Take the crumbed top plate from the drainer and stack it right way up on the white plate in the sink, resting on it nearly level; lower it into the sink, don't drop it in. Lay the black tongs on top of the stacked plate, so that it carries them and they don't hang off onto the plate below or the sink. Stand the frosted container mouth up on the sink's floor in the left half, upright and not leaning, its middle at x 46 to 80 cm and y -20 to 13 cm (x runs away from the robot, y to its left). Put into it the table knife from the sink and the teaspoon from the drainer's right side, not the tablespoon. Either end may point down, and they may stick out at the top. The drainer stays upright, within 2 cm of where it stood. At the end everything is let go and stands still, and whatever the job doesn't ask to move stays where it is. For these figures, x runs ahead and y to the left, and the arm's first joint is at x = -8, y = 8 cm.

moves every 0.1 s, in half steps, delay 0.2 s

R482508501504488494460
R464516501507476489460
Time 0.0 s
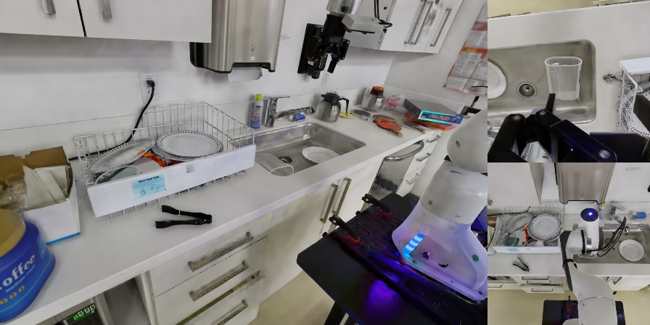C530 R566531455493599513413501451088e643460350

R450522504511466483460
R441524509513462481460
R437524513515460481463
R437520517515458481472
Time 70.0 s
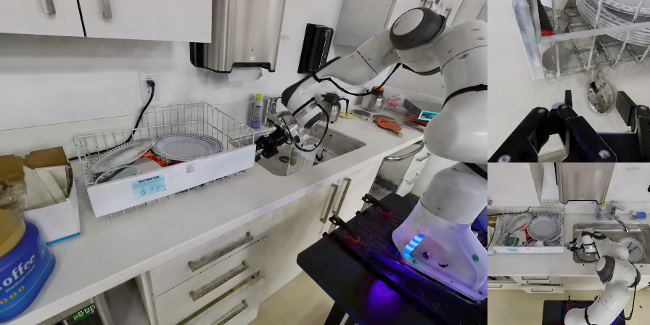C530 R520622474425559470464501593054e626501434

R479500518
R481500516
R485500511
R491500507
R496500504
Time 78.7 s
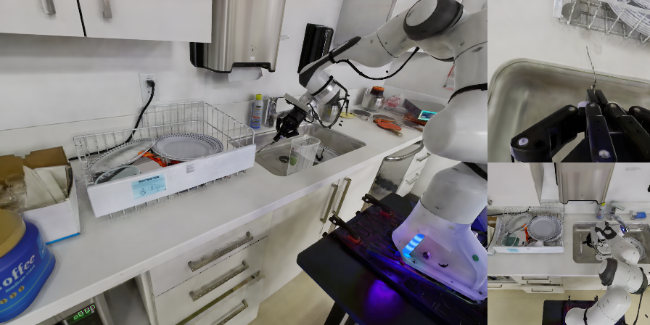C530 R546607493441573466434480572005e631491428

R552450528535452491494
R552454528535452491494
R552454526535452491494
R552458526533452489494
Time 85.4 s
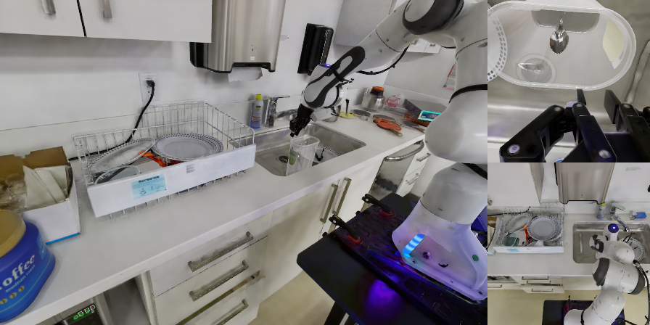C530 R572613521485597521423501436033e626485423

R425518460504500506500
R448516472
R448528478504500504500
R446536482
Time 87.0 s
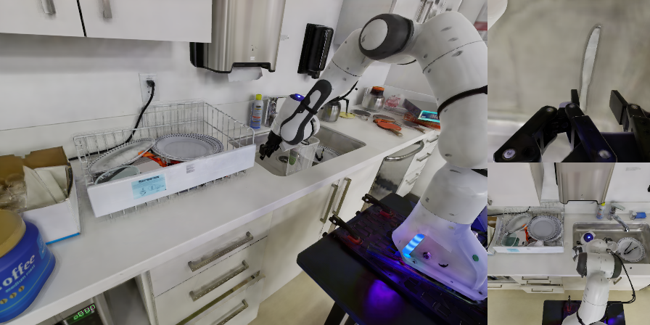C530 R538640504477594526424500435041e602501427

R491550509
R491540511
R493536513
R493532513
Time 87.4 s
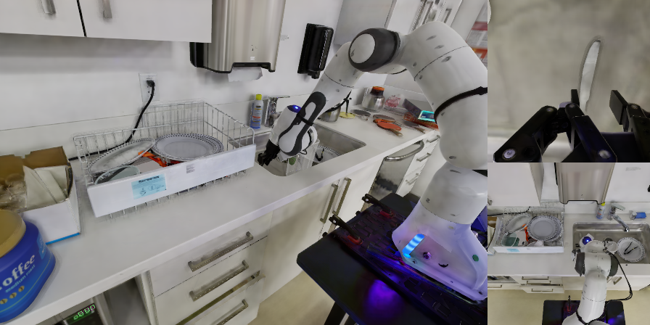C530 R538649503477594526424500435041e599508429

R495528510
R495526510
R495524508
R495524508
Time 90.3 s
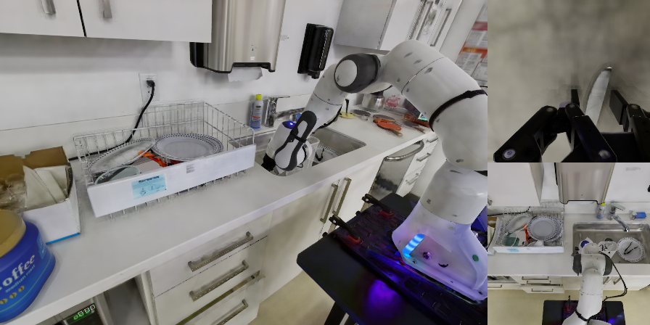C530 R537666503479594527423501436041e594522431

R498506500
R500508500500502502460
R500508500500502502460
R500508498500500502462
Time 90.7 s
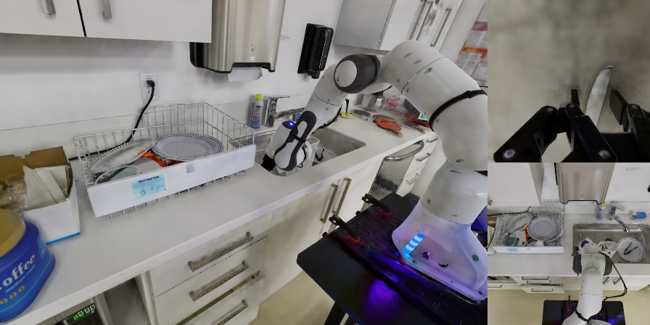C530 R537666504478594527423501436039e594523431

R504510498500500500471
R506510498500500500480
R508510499500500500485
R508510497498500498485
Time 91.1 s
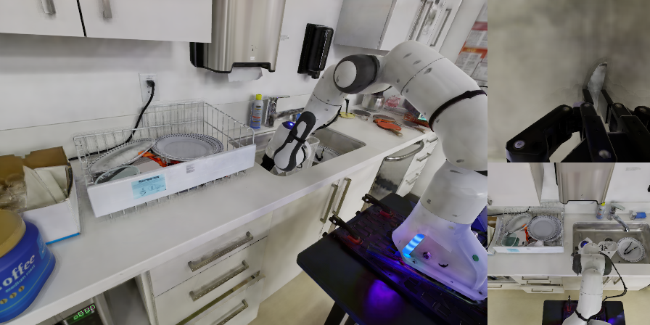C530 R536666504477593528423500437015e593523431

R508510497498500498485
R508486497
R508462497
R510422501
R510384505
R514392499
R519418486494500496490
R520448474494498496490
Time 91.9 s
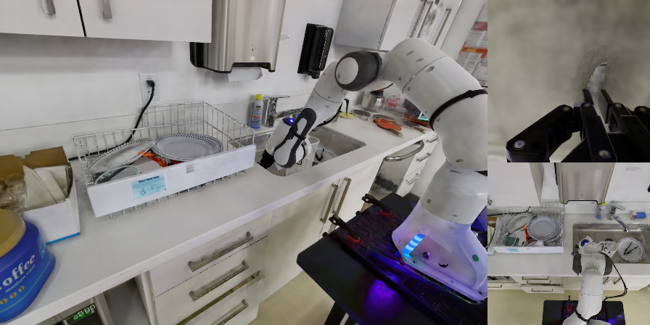C530 R535660507477592530422501437015e594520430

R520472470494498496490
R518482470494498496490
R516480475494498496490
R513478481494498498490
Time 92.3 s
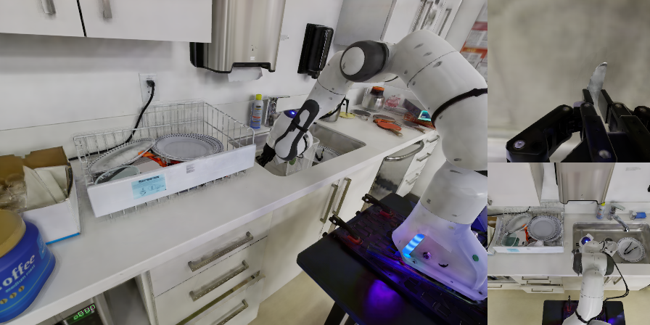C530 R536654508477593530422501437015e595514429

R511480487
R509488493
R506496496
R502504498
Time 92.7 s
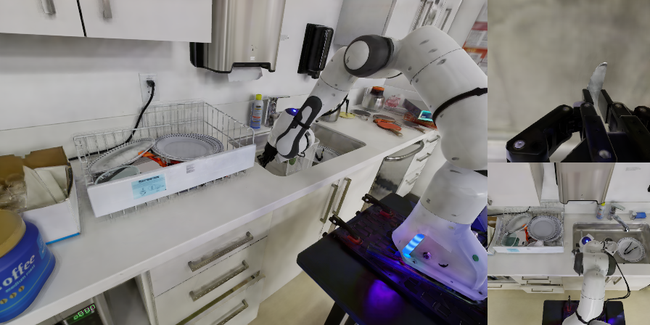C530 R537651505477593528422500437015e597511429

R496508500
R496506502
R494506506
R496506506
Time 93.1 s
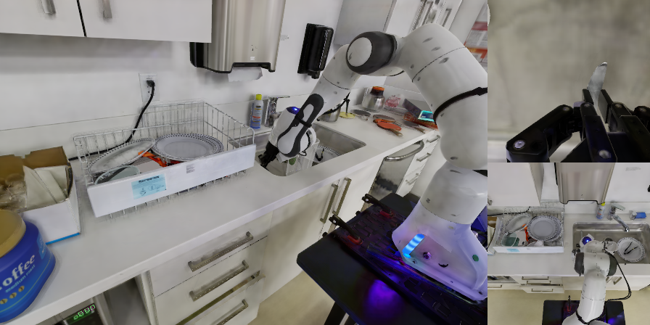C530 R538651504478594527423500437015e598509429

R496506506
R496506506
R496506506
R496506506
R496504506
R497504508
R496502506
R498500504
hold
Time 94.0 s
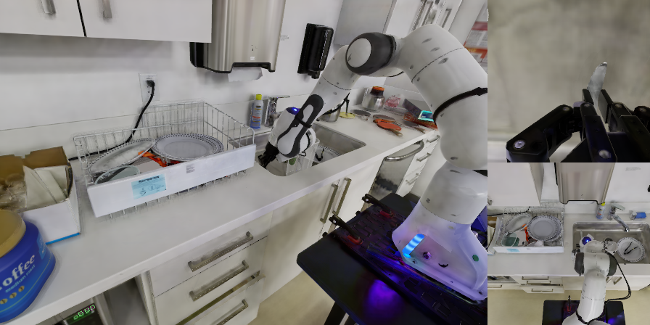C530 R538651504478594527423500436015e598510429

hold
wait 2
R506454496492510501490
R511410491484520501490
R517374487476528502490
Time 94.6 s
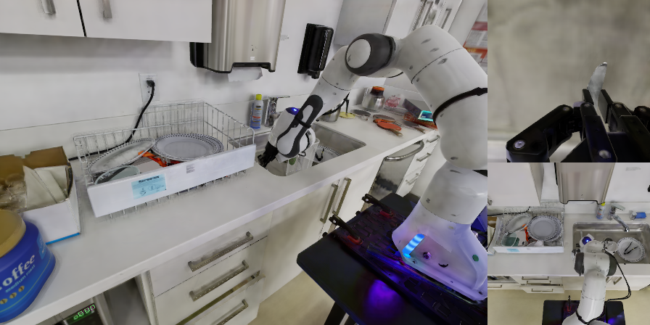C530 R537651505478594527423500437015e598510429

R523350482470532502490
R534348471468534503490
R541356461464534503490
R549368456462536503490
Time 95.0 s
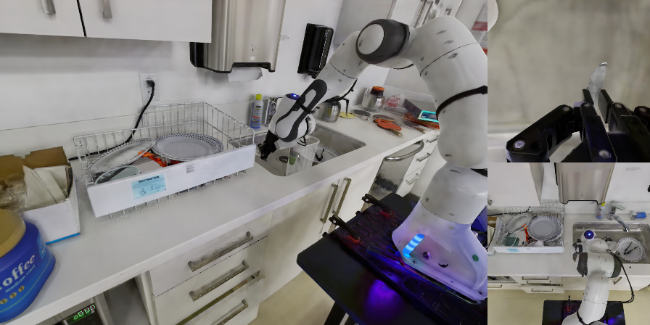C530 R538637508479595522415494447015e603502427

R553374458460540503490
R557382461458542505490
R557386463458542505490
R552390470458542505490
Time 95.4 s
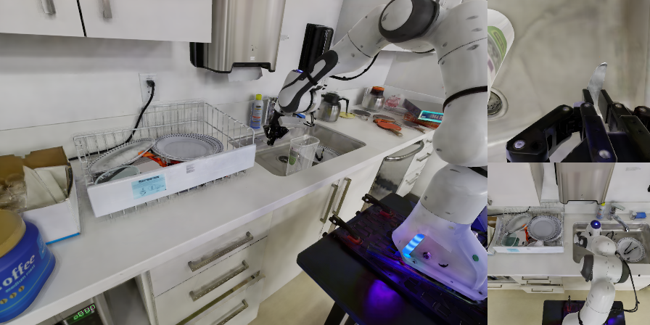C530 R544619507481598509407485465015e611490423

R546392474460540507490
R538394479460540507490
R536396479461540509490
R535396481461540509490
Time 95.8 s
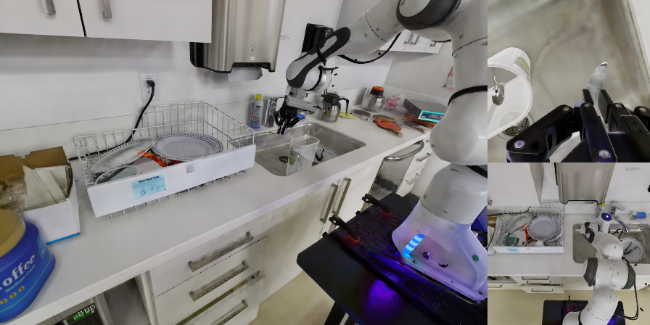C530 R553603506480598495403480489015e618483418

R533396483461540509490
R533398485461540509490
R531402487461540509490
R527410488463540509490
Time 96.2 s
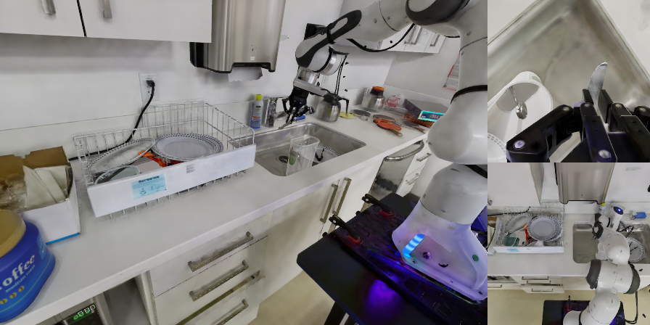C530 R561590506476595482403478513015e622480416

R523418490463540509490
R517430489461540509490
R515440491461540509490
R509454493461540511490
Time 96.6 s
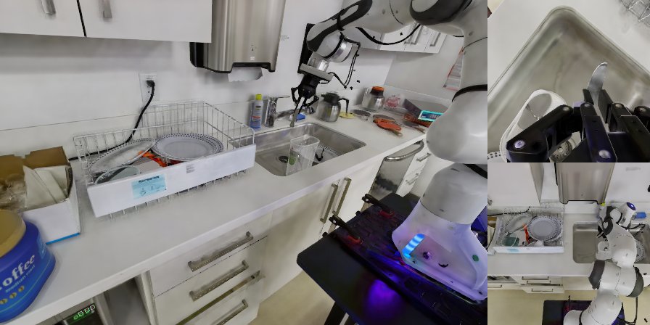C530 R568578506469591472409480536015e625479417

R506468498461540511490
R502480500459540511490
R500488502459540511490
R498496504459540513490
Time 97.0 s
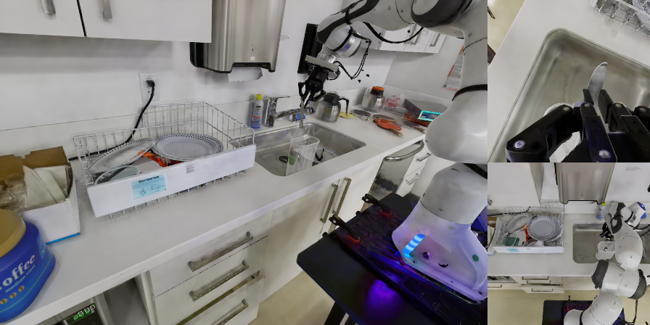C530 R573572506461585464418487556015e628481418

R498500504459540513490
R498520506463532517490
R499538508468524521490
R497560510472514522490
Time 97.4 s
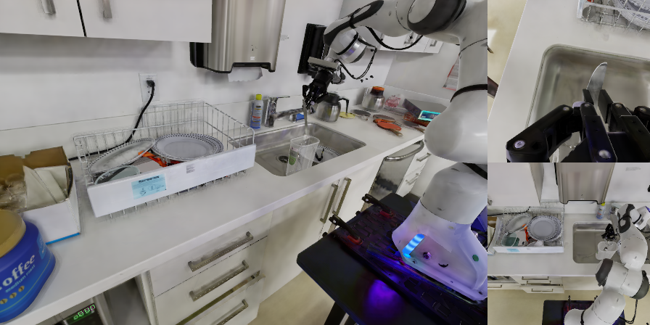C530 R576573506451576458432497573015e631485423

R495574510476508524490
R493570513480504524490
R491572513484502523490
R491570513486500525490
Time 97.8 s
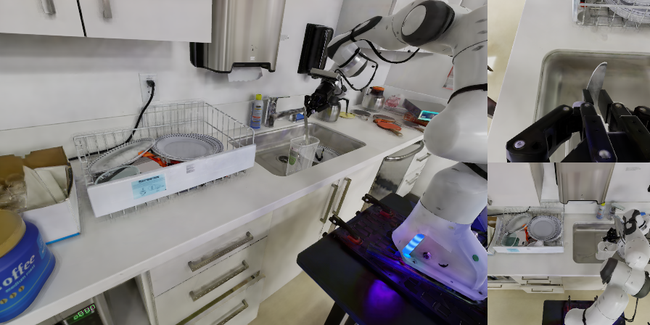C530 R578583507443568453438502578015e634492429

R489560513490500523490
R489564513492500523490
R491566513492500521490
R489556513493500519490
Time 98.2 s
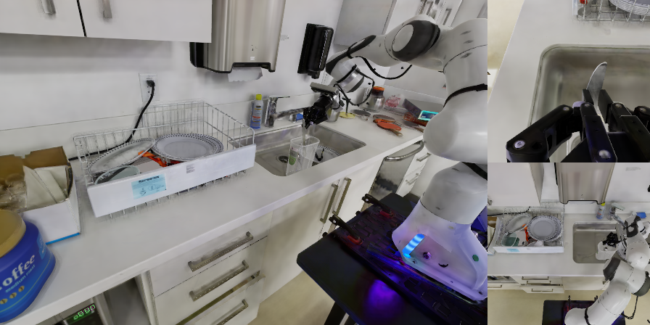C530 R580597508439561450438504579015e636503435

R489550511493500519490
R489542511495500516490
R489532511495500516490
R489522511495500516490
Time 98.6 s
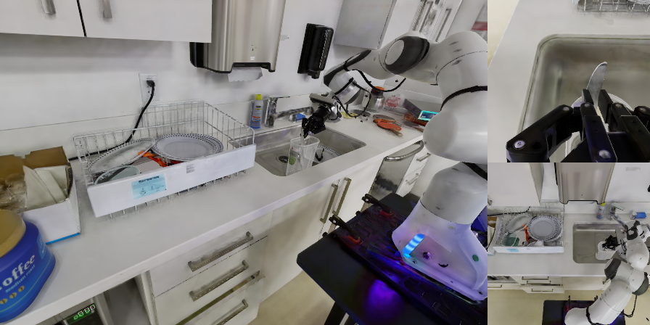C530 R580608509437558448438504578015e637512439

R489514509497500514490
R487510507497502514490
R487506507499502512490
R486502505499502512490
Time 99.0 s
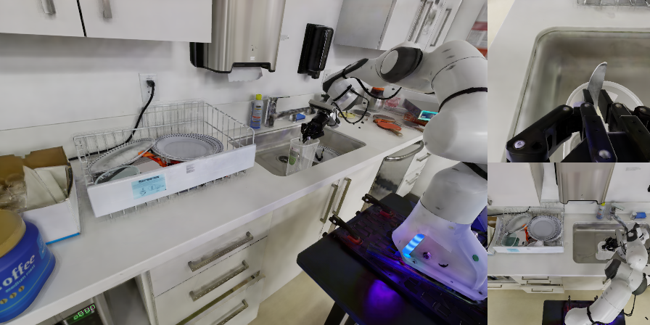C530 R581615509436556447438504578015e637519441

R486502505499500512490
R486502505499500512490
R486500505499500512490
R486496503499500510490
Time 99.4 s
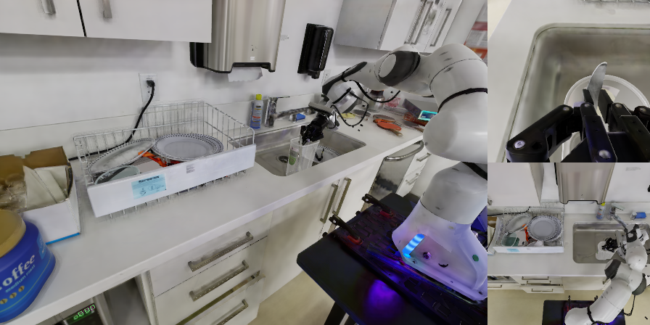C530 R581618510436555447438503578015e637522442

R486490503499500510490
R486486501499500510490
R486484501499500510490
R486484501499500510490
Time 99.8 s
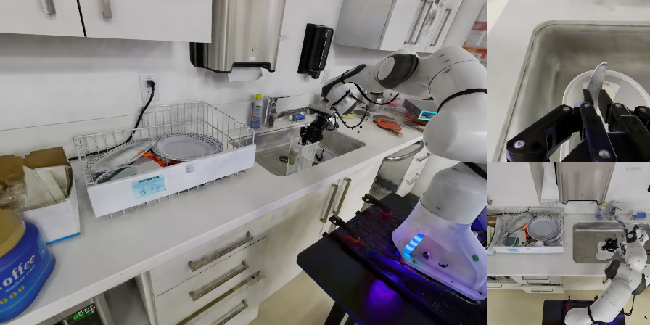C530 R581619510436555447438503578015e637523443

R488488501499500508490
R492492501498502506490
R494498500
hold
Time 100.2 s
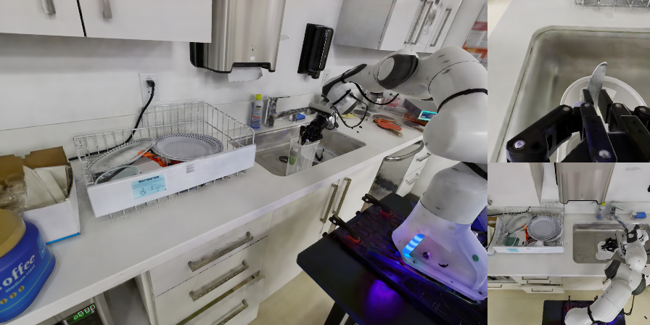C530 R580618510434552446438501578015e637524443

hold
hold
hold
hold
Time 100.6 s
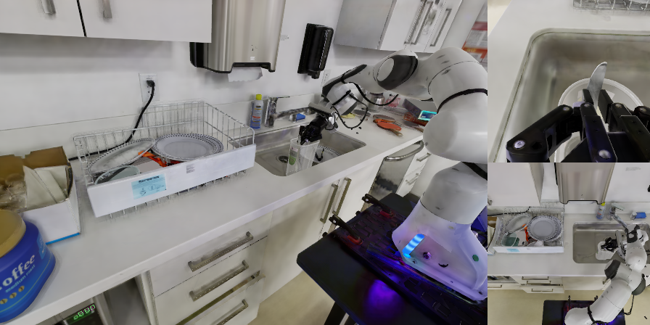C530 R579618510433551447438501579015e637524443

R502498500500500500514
R502498500500500500510
R502498500500500500510
hold
hold
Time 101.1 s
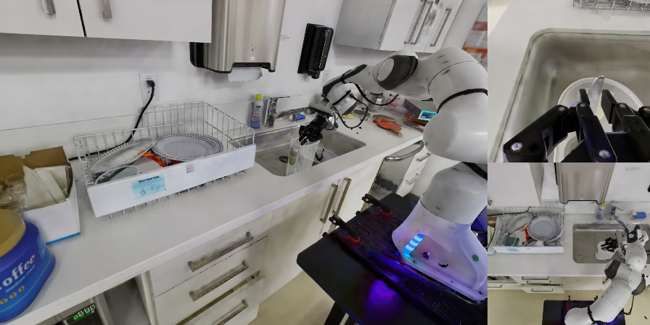C530 R579617510433551447438501579023e637524443

hold
R512474505502500498500
R527446512
R541418513511500487540
R553396510518500476540
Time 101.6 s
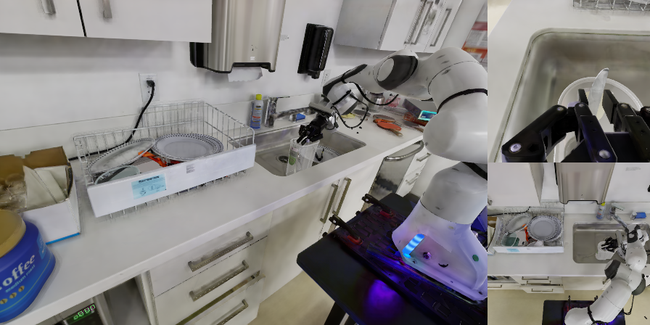C530 R580617511433551447438501579025e637523442

R558384501525500464540
R561382487529498456540
R563388479532500447534
R562394475534502445526
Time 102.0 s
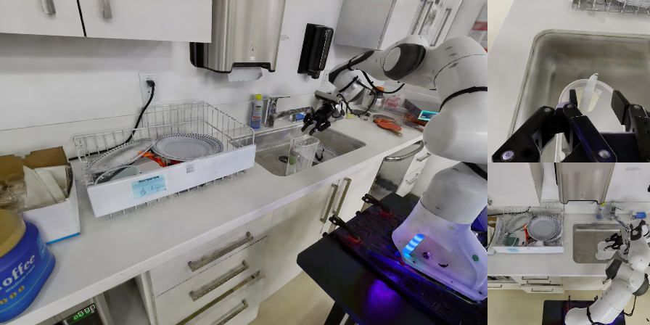C530 R586602516436560451438498578049e638513439

R546432470525502458517
R532468467516502473509
R520500470509504483500
R516522477505504488500
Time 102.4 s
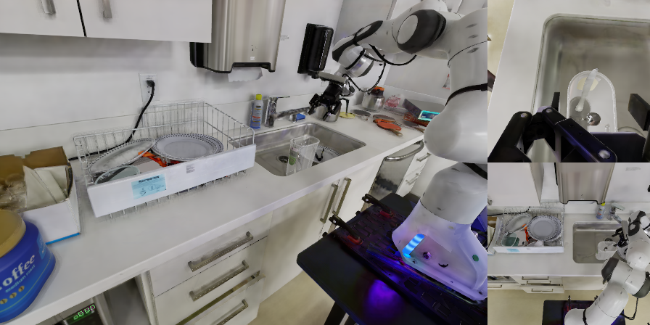C530 R593585516450578461437499578079e634494430

R513526483503502490500
R509520487503502490500
R505510490503500492500
R501502490
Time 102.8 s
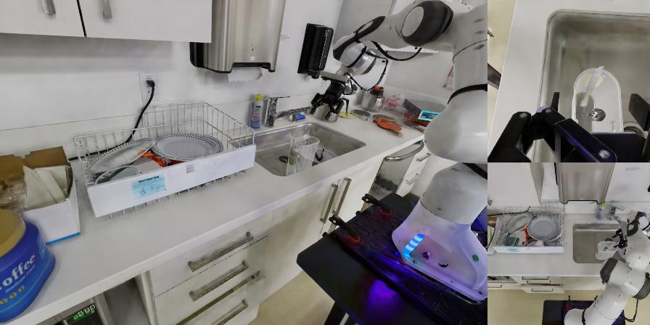C530 R595586514453580463438500578079e634489427

R499498492
R498498496
hold
hold
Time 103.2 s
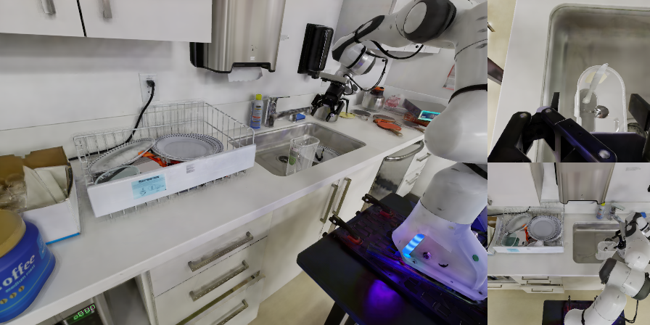C530 R595587513455582464438501578079e633488425

R500504502
R500504504
R498502504
R498502504
R498502504
R498502504
R498502504
R498502504
R500502504
R500502504
R500502506
R500500506
R500498506
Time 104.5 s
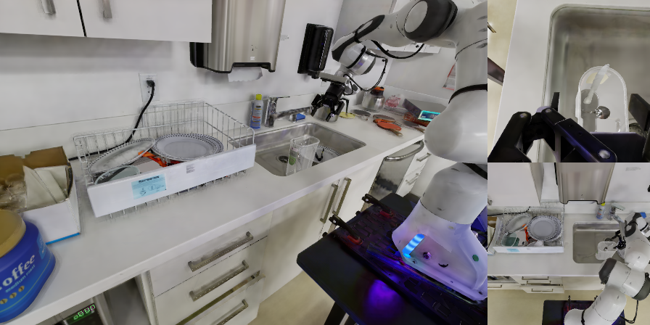C530 R595587512456582464438501578079e633487425

R500498504
hold
hold
hold
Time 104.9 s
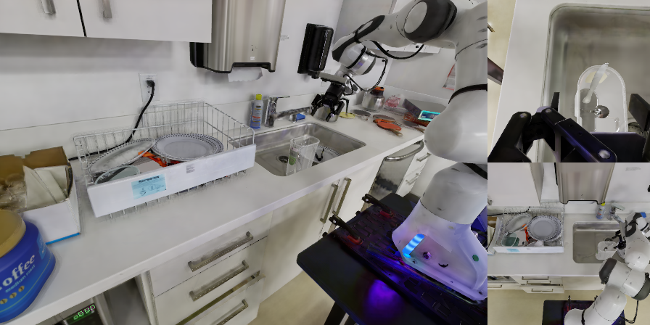C530 R595587513455582464438501578079e633488425

hold
hold
hold
hold
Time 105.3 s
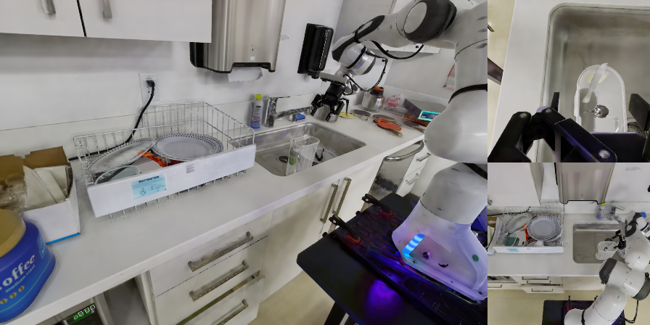C530 R595587513455582464438500578079e633488425

hold
hold
hold
hold
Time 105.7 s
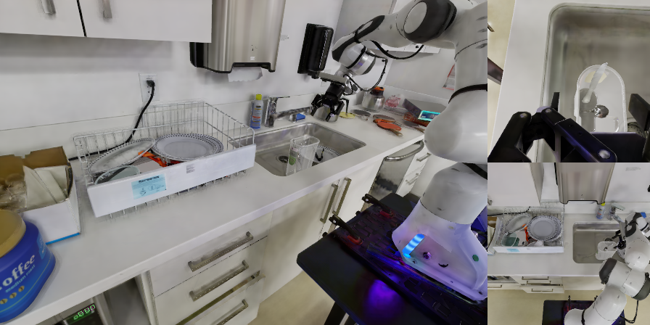C530 R595587513455582464438500578079e633488425

hold
hold
hold
hold
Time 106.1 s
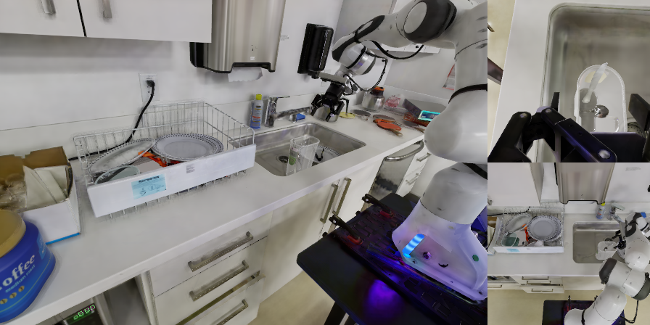C530 R595587513455582464438500578079e633488425

done
